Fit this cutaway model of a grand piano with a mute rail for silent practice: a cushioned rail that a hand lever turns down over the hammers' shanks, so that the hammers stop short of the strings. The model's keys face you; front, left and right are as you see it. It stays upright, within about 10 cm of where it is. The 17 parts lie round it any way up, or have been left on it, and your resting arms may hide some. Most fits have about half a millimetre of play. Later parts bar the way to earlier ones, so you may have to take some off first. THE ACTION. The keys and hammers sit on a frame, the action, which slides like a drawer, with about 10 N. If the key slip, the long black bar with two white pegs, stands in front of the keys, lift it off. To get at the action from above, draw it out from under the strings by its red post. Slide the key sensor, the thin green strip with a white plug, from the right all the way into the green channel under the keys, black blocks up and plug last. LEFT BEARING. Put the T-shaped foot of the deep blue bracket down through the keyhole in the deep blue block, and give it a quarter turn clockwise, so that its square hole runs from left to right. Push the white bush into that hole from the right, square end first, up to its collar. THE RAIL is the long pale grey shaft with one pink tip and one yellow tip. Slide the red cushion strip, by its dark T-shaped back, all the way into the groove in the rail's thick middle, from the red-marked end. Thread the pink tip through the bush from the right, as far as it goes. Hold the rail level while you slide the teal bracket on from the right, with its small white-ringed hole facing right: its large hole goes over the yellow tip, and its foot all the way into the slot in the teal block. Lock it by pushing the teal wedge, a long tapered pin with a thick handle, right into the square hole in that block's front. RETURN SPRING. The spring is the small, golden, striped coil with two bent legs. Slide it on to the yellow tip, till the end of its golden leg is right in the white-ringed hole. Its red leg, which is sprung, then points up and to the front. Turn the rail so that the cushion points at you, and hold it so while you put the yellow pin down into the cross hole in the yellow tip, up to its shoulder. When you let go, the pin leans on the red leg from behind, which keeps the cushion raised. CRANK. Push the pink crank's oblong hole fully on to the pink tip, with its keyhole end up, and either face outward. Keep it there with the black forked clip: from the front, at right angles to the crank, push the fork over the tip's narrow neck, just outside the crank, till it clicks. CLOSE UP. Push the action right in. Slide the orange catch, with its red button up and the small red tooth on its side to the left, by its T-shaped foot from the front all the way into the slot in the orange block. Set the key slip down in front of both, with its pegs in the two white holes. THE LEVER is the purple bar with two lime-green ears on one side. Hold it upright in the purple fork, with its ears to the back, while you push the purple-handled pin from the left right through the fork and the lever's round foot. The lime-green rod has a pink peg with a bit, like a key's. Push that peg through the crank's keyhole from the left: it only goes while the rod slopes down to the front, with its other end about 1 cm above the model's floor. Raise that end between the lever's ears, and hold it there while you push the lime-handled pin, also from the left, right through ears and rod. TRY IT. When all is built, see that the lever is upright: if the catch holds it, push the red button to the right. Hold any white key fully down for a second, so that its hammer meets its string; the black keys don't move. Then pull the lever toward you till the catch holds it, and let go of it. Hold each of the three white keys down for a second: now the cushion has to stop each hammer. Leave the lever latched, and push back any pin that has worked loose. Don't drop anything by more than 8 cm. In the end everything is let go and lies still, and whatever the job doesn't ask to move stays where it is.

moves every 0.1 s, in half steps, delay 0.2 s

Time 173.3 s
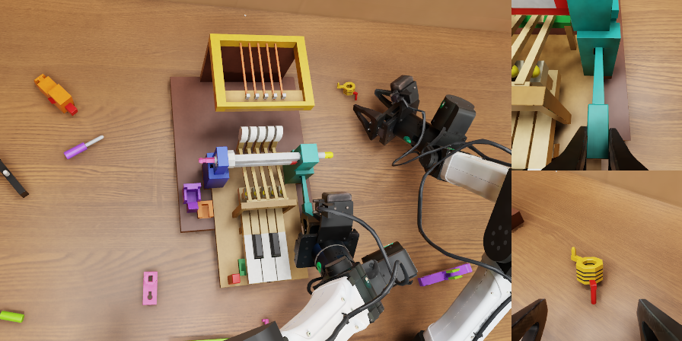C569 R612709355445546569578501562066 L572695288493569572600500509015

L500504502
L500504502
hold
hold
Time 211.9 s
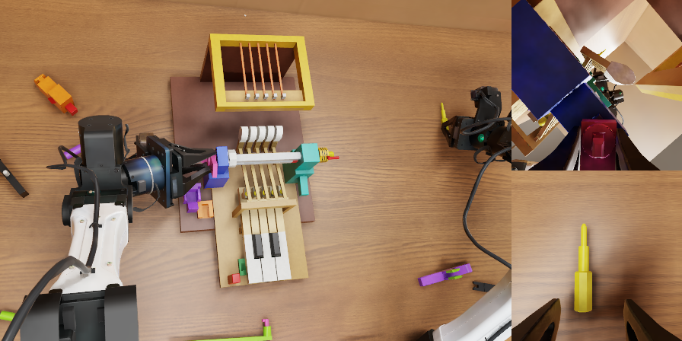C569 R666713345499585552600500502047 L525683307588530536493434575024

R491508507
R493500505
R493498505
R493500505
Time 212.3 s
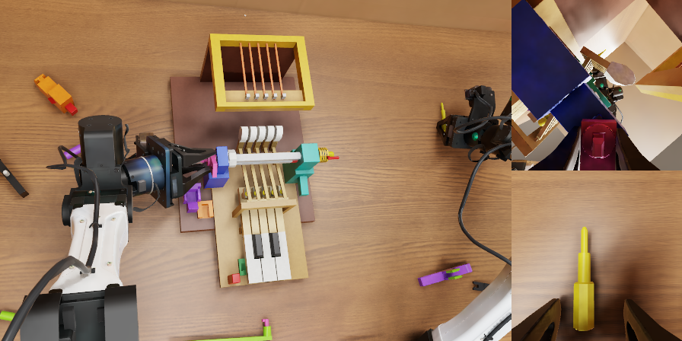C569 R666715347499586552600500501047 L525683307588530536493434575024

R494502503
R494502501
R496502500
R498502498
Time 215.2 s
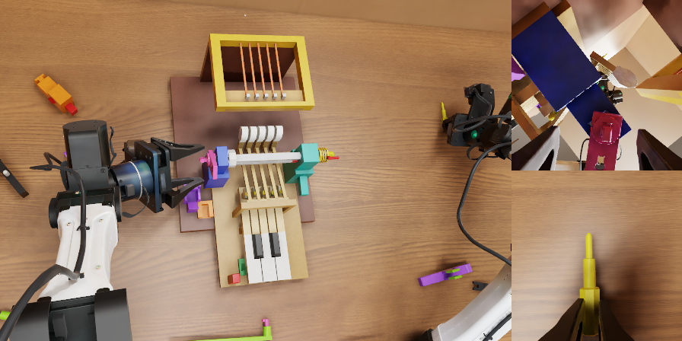C569 R665715347499585552600500501013 L521684306587532536491438578055

L484476496510504501500
L486476497512504499500
L486476497512504499500
L490476497510504499500
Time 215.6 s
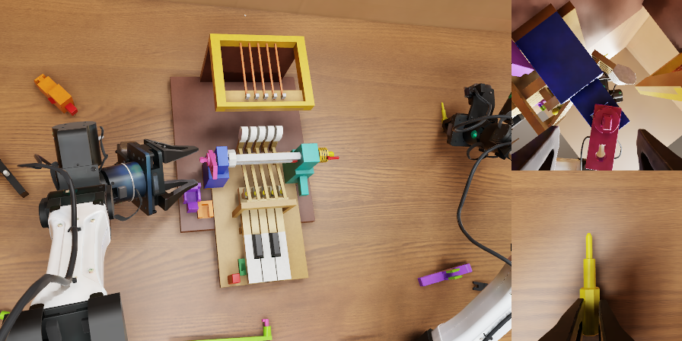C569 R665715347499585552600500501013 L518683304587533536491438578055

L496478502512504501500
L500478504512504501500
L502480502510504499500
L502480502508504499500
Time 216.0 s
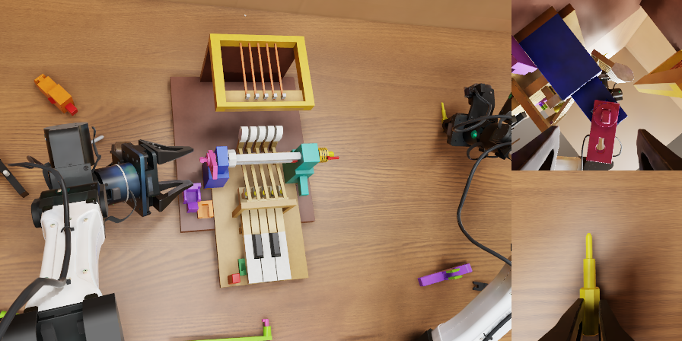C569 R665715348499585552600500501013 L516683304587533536491437577055

L502482500508504499500
L500484500506502499500
L500490500
L500496500
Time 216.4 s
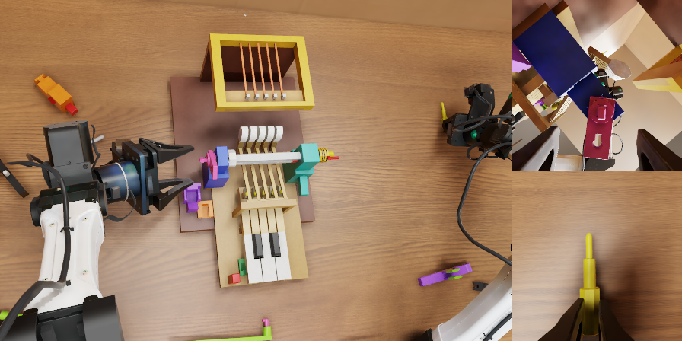C569 R665715348499585552600500501013 L516681304588531536492435575055

hold
hold
hold
R492456503500496496490 L499482486523508514460
R483412508501492490490 L499464470545516529460
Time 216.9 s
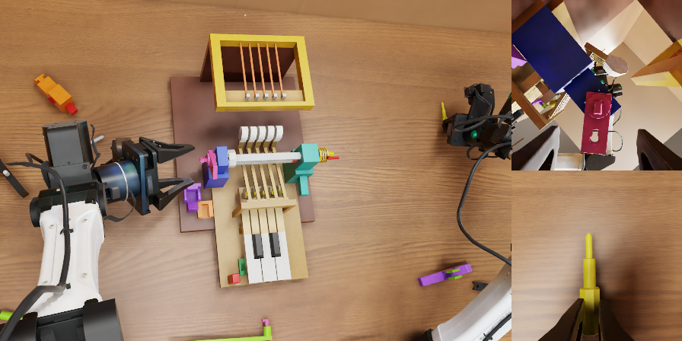C569 R665715348499585552600500501013 L517680304588531536492434575055

R450392517497474474490 L496450457566524541466
R428378539500458458490 L494450457579530548484
R412368549502444446490 L495460453583534553500
R411366545502438442490 L495464449583536555500
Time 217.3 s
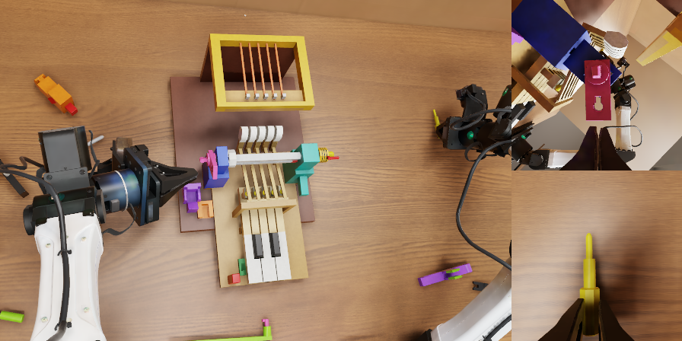C569 R657713343497591542600500508013 L517673297588533534505423563001

R420368534502436440490 L495470449585538555500
R425372526502436440490 L497474451585542553500
R426366516502434440490 L496488463581544553500
R424358512504434440490 L495500475579546552500
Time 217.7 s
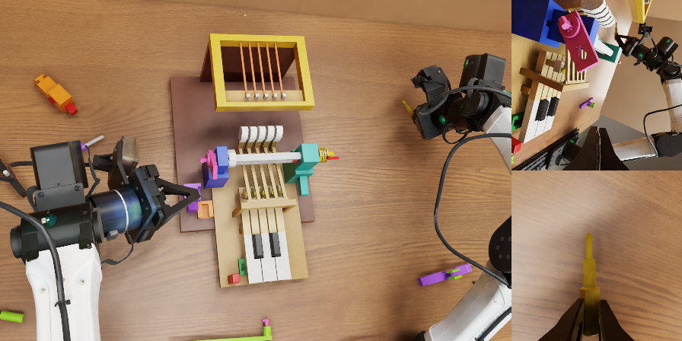C569 R635702343506595530586480546013 L517664286585541533535409522000

R423352506506432440490 L491514493577548552500
R425352502506430440490 L492524503573550550500
R428360495506430440490 L493532513571554550500
R431368489506430440490 L494540519567556547500
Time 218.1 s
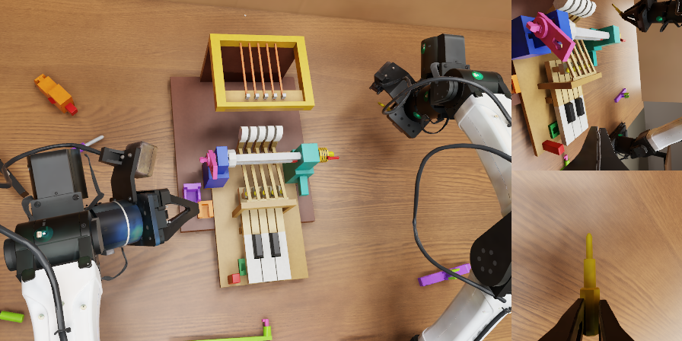C569 R620692340518595526560468573013 L517662283583547531553417484000

R433378483504432440490 L496546524567558547500
R434380479504432442490 L498546524565560547500
R438384477506432442490 L505552527566562545500
R438386475506432442490 L511558531566562545500
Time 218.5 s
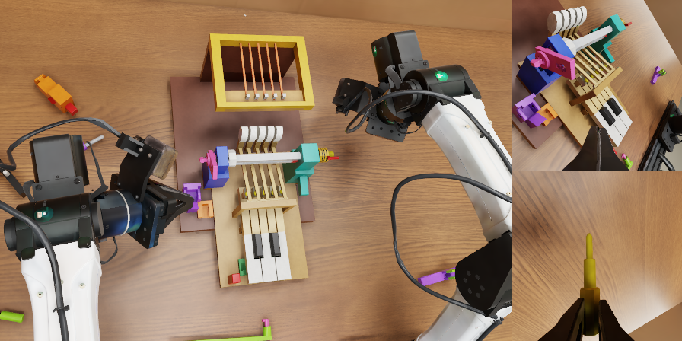C569 R603681332536589529512465593013 L515666287579555528559447439000

R443392470504432440490 L527562527549548533500
R446402462502434438490 L538562522530532523500
R450408457501436436490 L539560508509518513500
R450410455501436434490 L535566496491508507500
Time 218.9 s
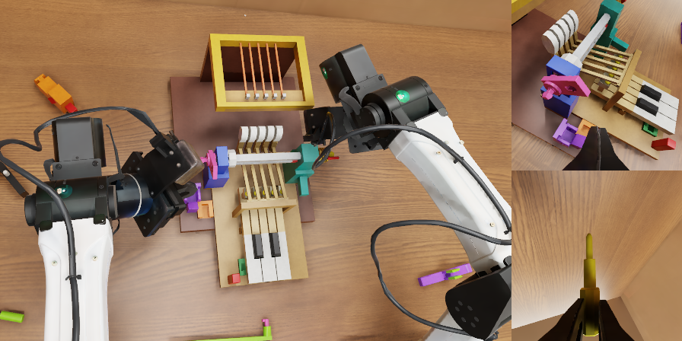C569 R590671325546579542467471590013 L519670294576559528546483413000

R452414455503438434490 L521560488483502504500
R453418453505438434490 L512550485481498504500
R473448467507456450490 L506542485484498502500
R492474483510472465490 L505540486484498502500
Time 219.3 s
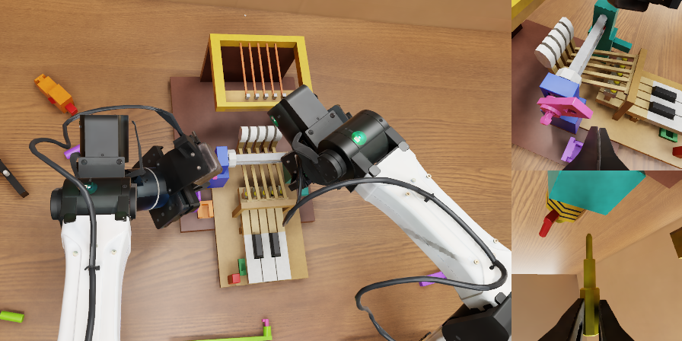C569 R579665317551567554435489575013 L522673295576560527542487410000

R506488499510488481490 L505538486486498503500
R510488505511494489490 L505538486486498503500
R508482505508496497490 L503532488488500503500
R504482502 L503520494492500501500
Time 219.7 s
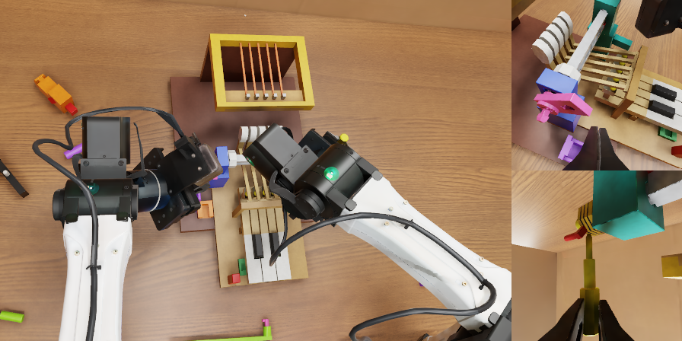C569 R577666313554557562423502564013 L523675294575561526543485411000

R502478504 L500508496
R499472506506498503490 L502504496
R499472506506498503490 L500502498
R499472506506498505490
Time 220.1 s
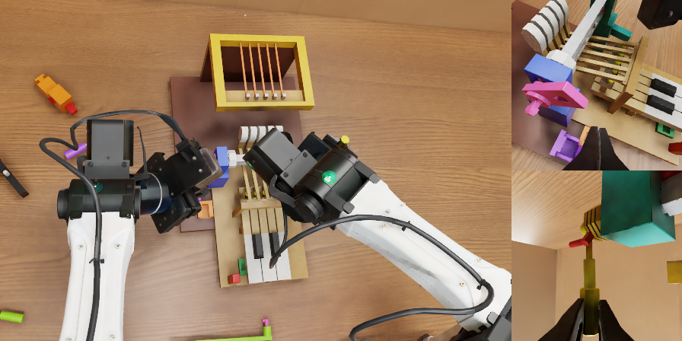C569 R577667312554556563423504563013 L523679293575562524543481412000

R499472506506500505490
R499474506506500505490
R497480506506500503490
R497484506
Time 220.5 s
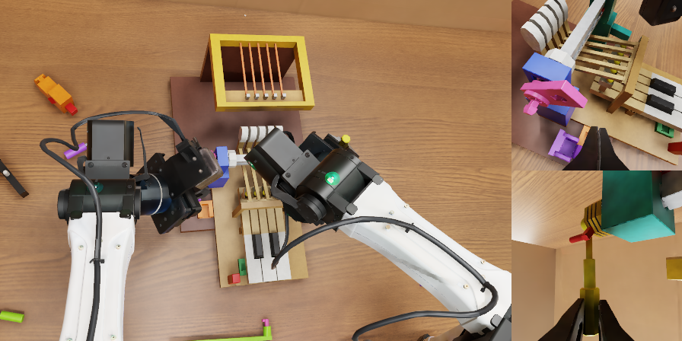C569 R577666312554556563422504563013 L523679293575562523543481412000

R499488506
R500492504
R500496502
hold
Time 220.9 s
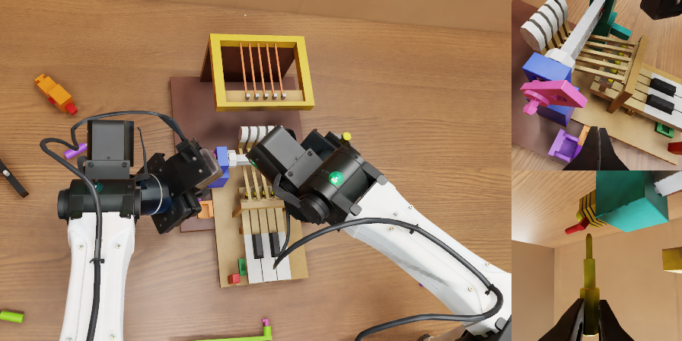C569 R577665313553556564422502563013 L523679293575562523543481412000

hold
hold
hold
hold
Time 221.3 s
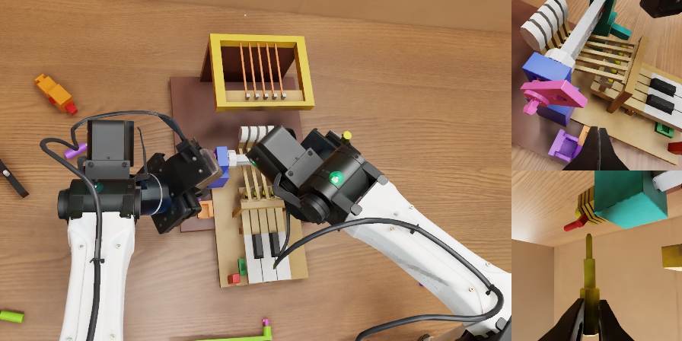C569 R577664313553555565422502563013 L523679293575562523543481412000

L508504503
L514512503
L520518504
L522522502
L522522504
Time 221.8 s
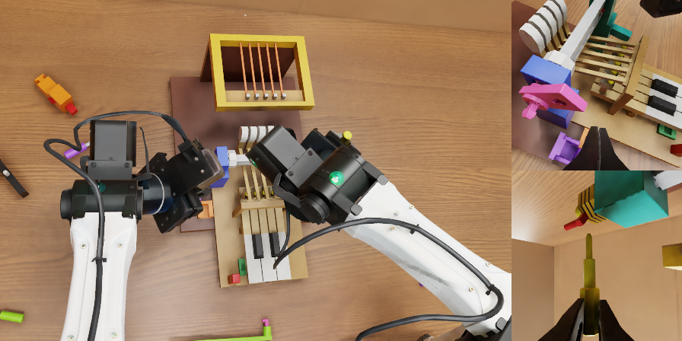C569 R577664313553555565422502563013 L524680293575562523543482411000

L520522504
L511508511
L500492520
L495476530
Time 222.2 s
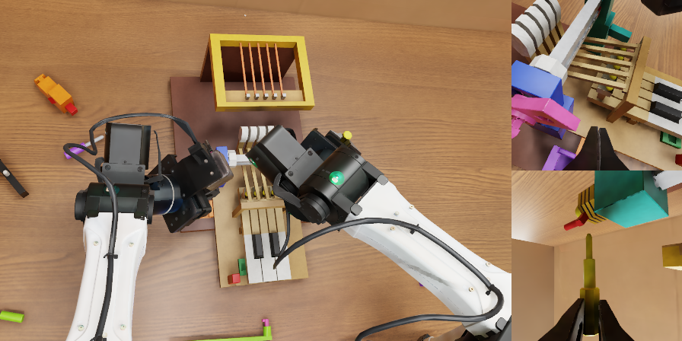C569 R577664313553555565422502563013 L528683294575562523542482411000

L494460542506496501500
L493452548510496501500
L495454546508496501500
L493460550506496501500
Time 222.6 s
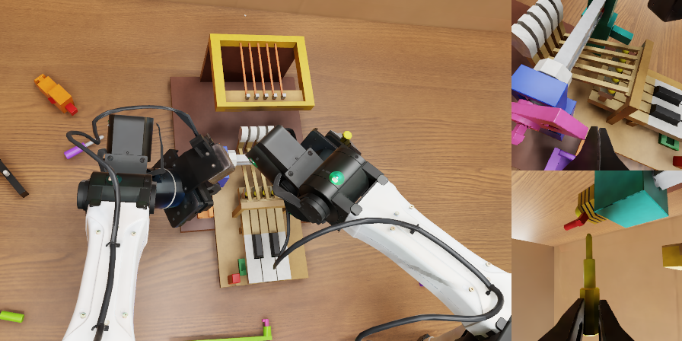C569 R577664313553555565422502563013 L528681296575562521542479412000

L493464552506498501500
L491470551
L491472549506496501500
L489474545508496501500
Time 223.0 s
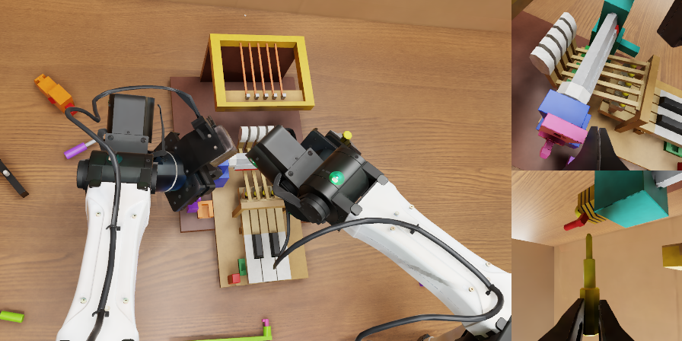C569 R577664313553555565422502563013 L528677302575563521542478412000

L490476541508498501500
L488478541506498501500
L488480539508498501500
L490482535508498501500
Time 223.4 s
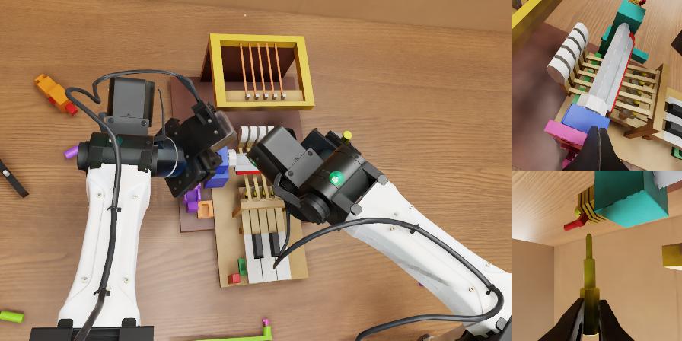C569 R577664313553555565422502563013 L528676306575563521542478412000

L491484533508498501500
L490486535508498501500
L488488535508498501500
L489486529508498501500
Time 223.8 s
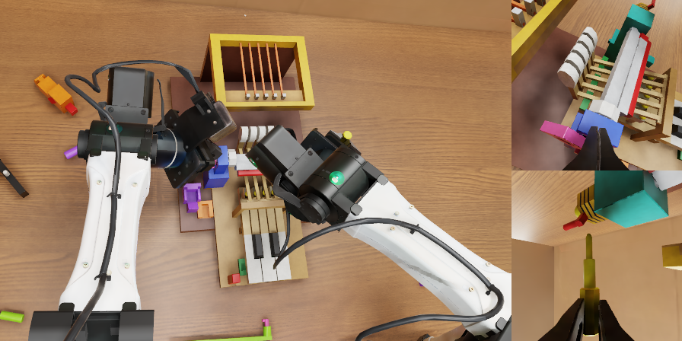C569 R577664313553555565422502563013 L527676309575563521542478412000

L490484523508498501500
L492482519510498501500
L492482519510498501500
L492482519508498501500
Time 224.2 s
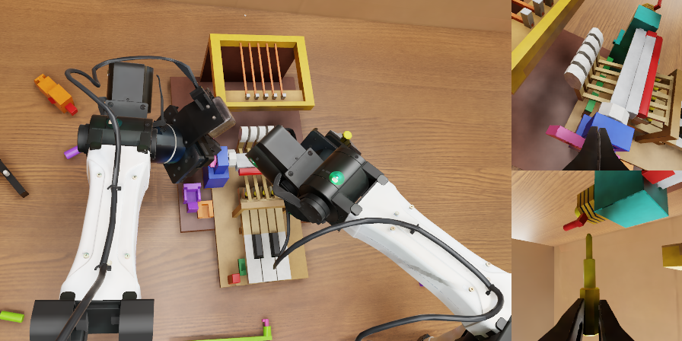C569 R577664313553555565422502563013 L527677310575563521543478412000

L492482519508498501500
L492486517508500501500
L495492510
L497498506
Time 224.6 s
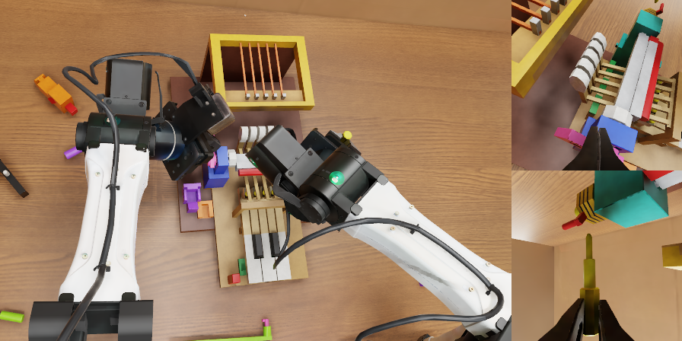C569 R577664313553555565422502563013 L527675312575562522543480412000

hold
hold
hold
hold
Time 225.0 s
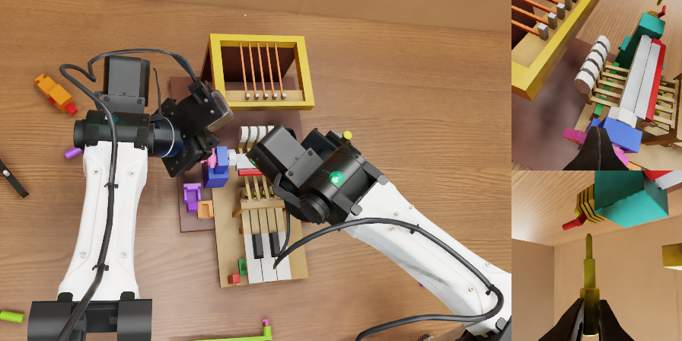C569 R577664313553555565422502563013 L526675313575562523543481412000

hold
R502506500502500500490
R504512498
R506512497
R511518491500500498490
R513520491502500498490
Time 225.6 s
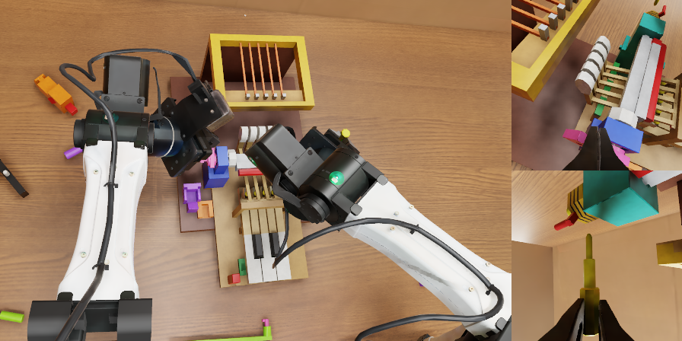C569 R576664314552555566422499563013 L526675313575562523543481412000

R513516491
R513508491
R511506491
R511506491
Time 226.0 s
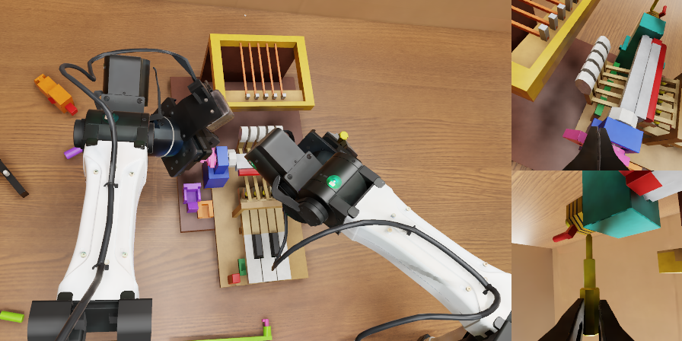C569 R576666314552554566422498563013 L526675313575562523543482412000

R511504491
R507506493
R505506494
R502502498
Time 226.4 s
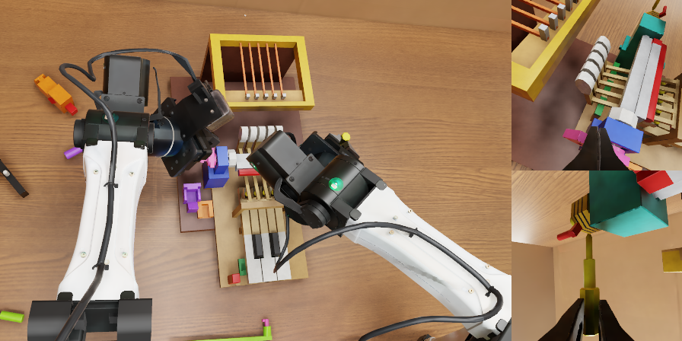C569 R577667313552553566422498563013 L526675313575562523543482412000

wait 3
R494500499
R490500499498502500490
R486500499
R477500504
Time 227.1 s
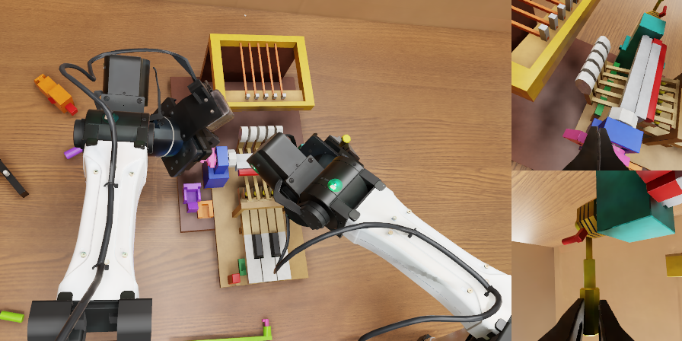C569 R578667312553553566422500563013 L526675313575562523543482412000

R473504507
R477510506
R481512506
R481510506
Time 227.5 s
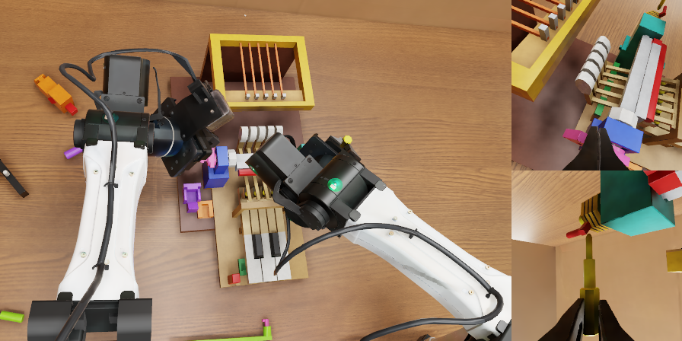C569 R578666312553554565423500563013 L526675313575562523543481412000

R485510507
R491510507
R499510506
R504510504
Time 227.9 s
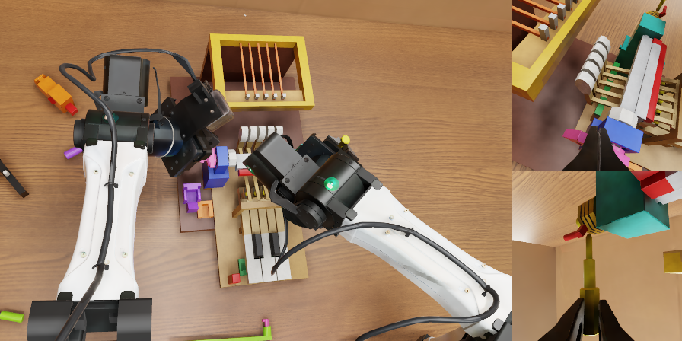C569 R577666312554554565423500563013 L526675313575562523543481412000

R510510505
R514510501
R514510499
R512510497
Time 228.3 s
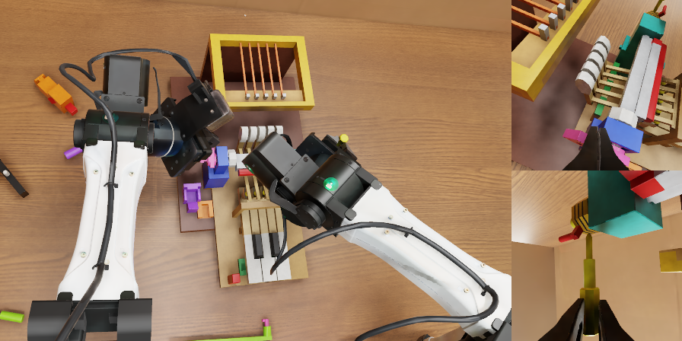C569 R576666313553553566422498563013 L526675313575562523543481412000

R512510497494500497490
R512510497
R512510497
R510510499
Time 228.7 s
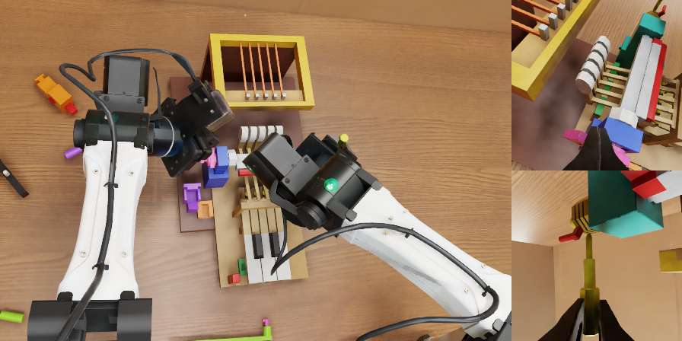C569 R577666313553553567422499563013 L526675313575562523543481412000

R504508498
hold
hold
hold
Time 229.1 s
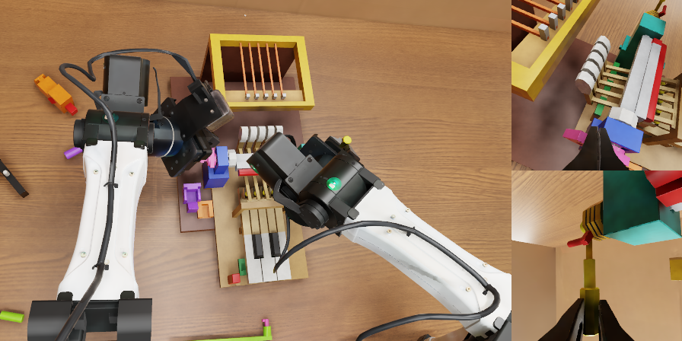C569 R578668312554554565422501563013 L526675313575562523543481412000

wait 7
R500498504
R499496508
R499496510
R501496512
R500498516
R500500518
R499504514
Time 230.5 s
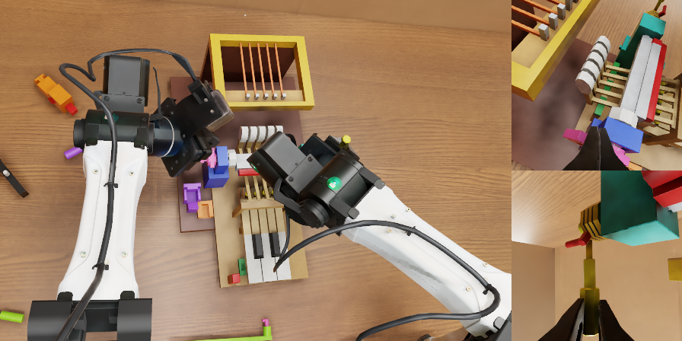C569 R578668313553554565422501563013 L526675313575562523543481412000

R497508510500500502490
R495512508
R497514506
R498514504
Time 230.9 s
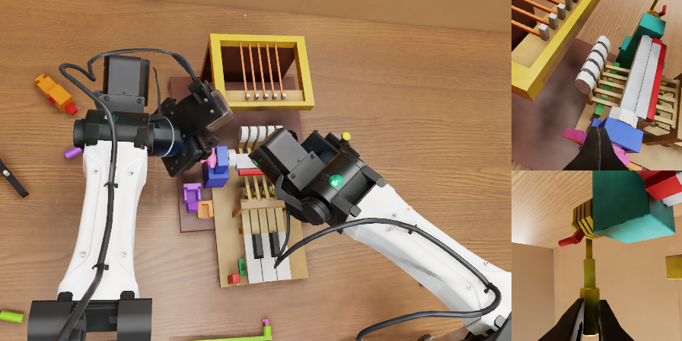C569 R578668314552554566422499563013 L526675313575562523543481412000

R496514502
R494514499
R492514499
R490514501
R486514501
R482512500
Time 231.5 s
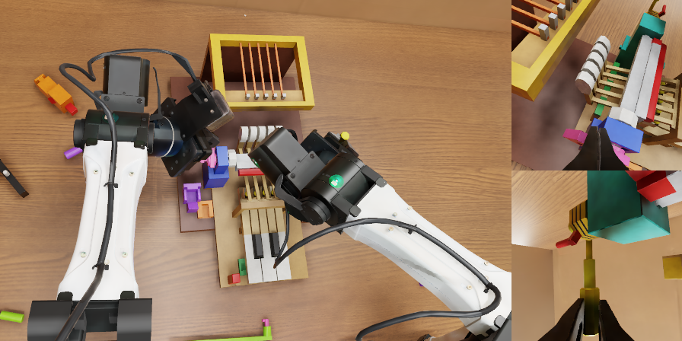C569 R578668314552555566422499563013 L526675313575562523543481412000

R478508502
R482506502
R486508503
R490508501
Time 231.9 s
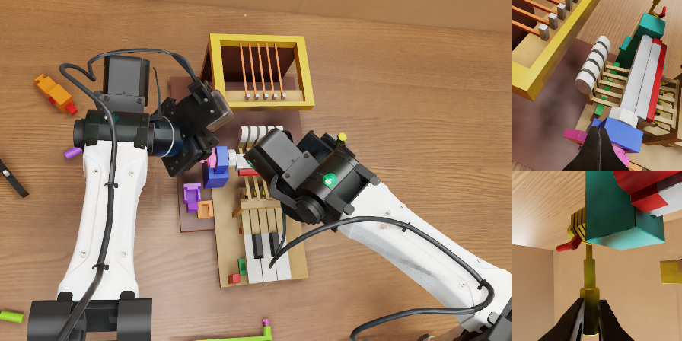C569 R576668314552555565422500563013 L526675313575562523543481412000

R490508501
R490508501
R490508501
R492506501
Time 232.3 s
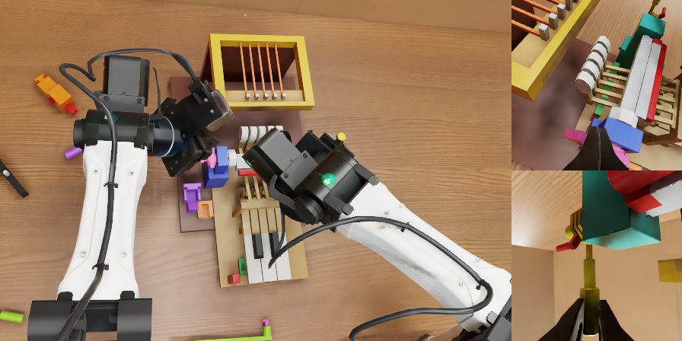C569 R576669314553555565422499563013 L526675313575562523543481412000

R492504501
R494502501
R496502500
hold
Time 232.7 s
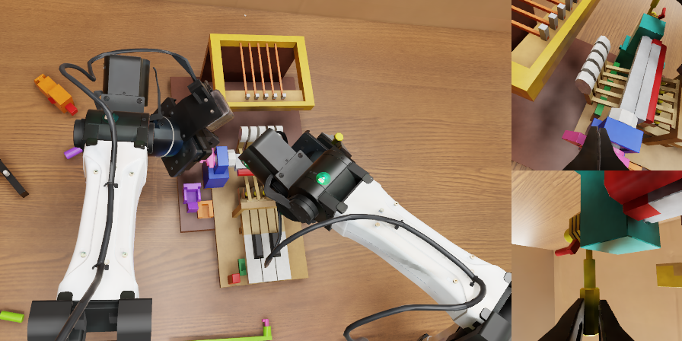C569 R575669314553554565423500563013 L526675313575562523543481412000

hold
R502500500
R506500503
R512500503
R516500504
R516494504
R514490499
R514484497
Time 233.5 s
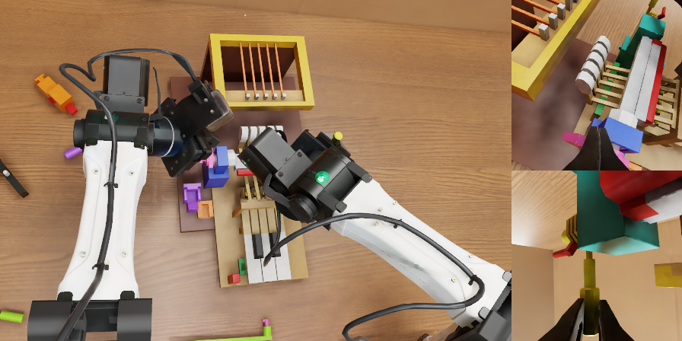C569 R575669315553554565423499563013 L526675313575562523543481412000

R513480495
R513478491
R511478487
R511478487
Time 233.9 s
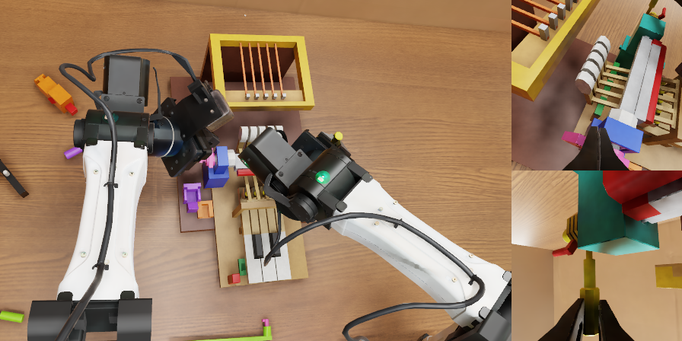C569 R576669314553554565423500563013 L526675313575562523543481412000

R511482489
R511486489
R511488489
R511488489
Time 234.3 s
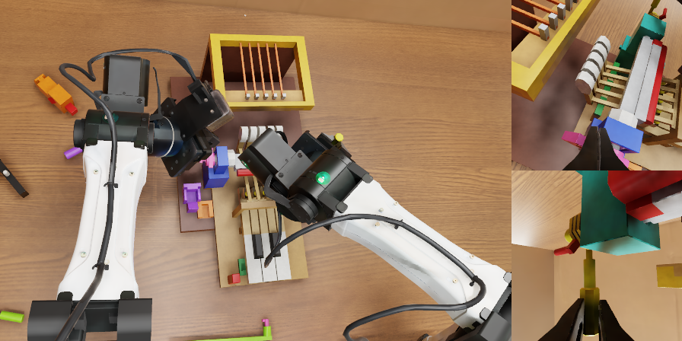C569 R576669314553555565423501563013 L526675313575562523543481412000

R511488489
R511488489
R511488489
R511490491
R509498495
R508502499
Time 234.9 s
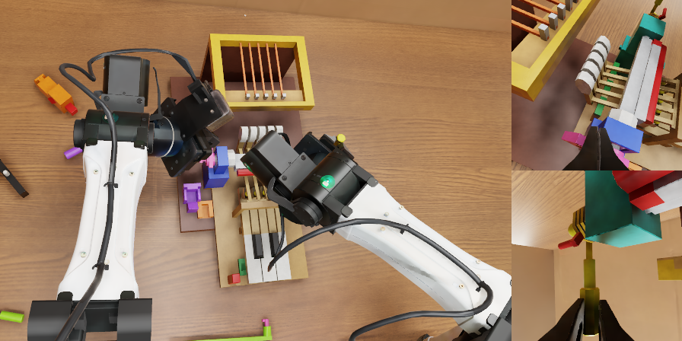C569 R576667313552555566422498563013 L526675313575562523543481412000

R506502501
R506500503
R504500502
R504500502
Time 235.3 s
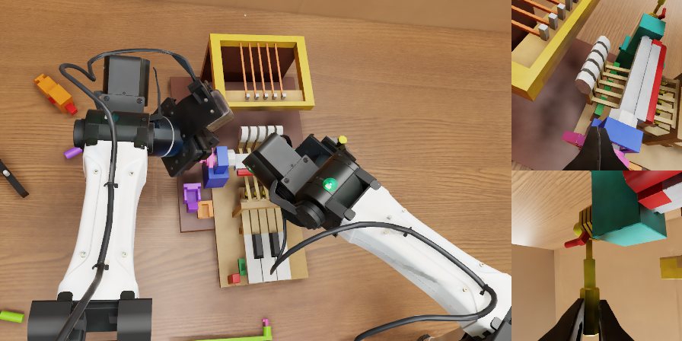C569 R576668312552555565422499563013 L526675313575562523543481412000

hold
R506500501498500498490
R508500501496502498490
R508500501
R506500503
R502498504
R502498504
R502498504
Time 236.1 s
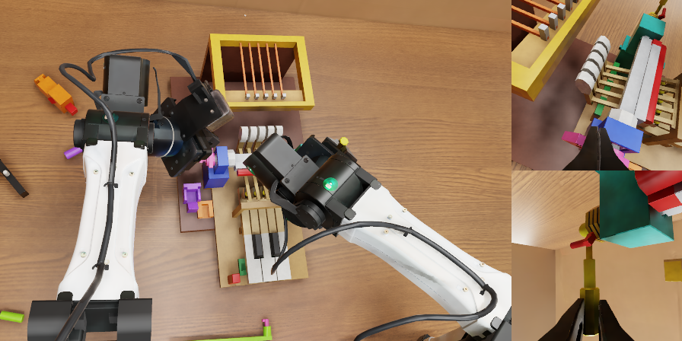C569 R577668312553555564422501563013 L526675313575562523543481412000

R501498506
R499498506
R500498504
R498498504
R496498504
R496500502
